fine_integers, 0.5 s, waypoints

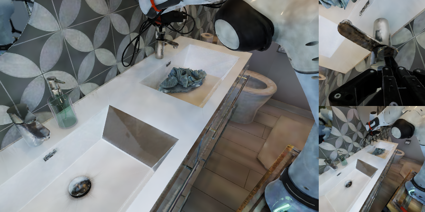R 807 -142 184, 40 -30 -86, 59 81 -1, 0. Camera 61 493 518, 58 -49 -65, -64 -77 1
80722,-14215,18366,8059,25049,-2346,1

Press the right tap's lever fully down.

79124,-13247,15552,8342,25037,-2168,1
